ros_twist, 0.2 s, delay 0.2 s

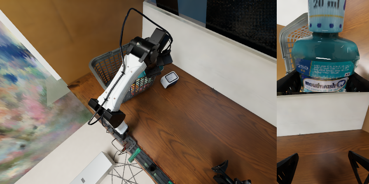R 242 -268 181, 99 -7 -8, -7 -100 -2, 97. L 308 312 364, 48 25 -84, -37 -81 -45, 67. Camera -44 64 819, 38 36 -85, 69 -72 0

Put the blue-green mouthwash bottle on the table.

right_twist: {linear: {x: 0.000, y: 0.000, z: 0.000}, angular: {x: 0.00, y: 0.00, z: 0.00}}
right_gripper: {position: 0.097}
left_twist: {linear: {x: 0.006, y: -0.086, z: -0.035}, angular: {x: -0.07, y: 0.02, z: 0.03}}
left_gripper: {position: 0.061}
